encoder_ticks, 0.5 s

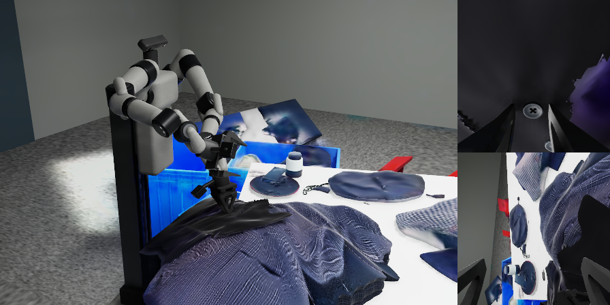R joints -52 74 -36 -62 114 63 -33, 506 -425 432, 68 61 -41, -4 -53 -85, 89. L joints -43 -35 -76 -49 -46 36 -71, 418 -299 194, 23 -7 -97, -73 65 -22, 31. Camera 923 -1648 927, -33 88 -34, 94 35 0
1453,2887,1640,1340,3341,2763,1676,89,1554,1651,1185,1488,1525,2454,1239,31

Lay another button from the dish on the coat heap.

1453,2887,1640,1340,3341,2763,1676,89,1448,1744,1202,1278,1556,2534,1138,32
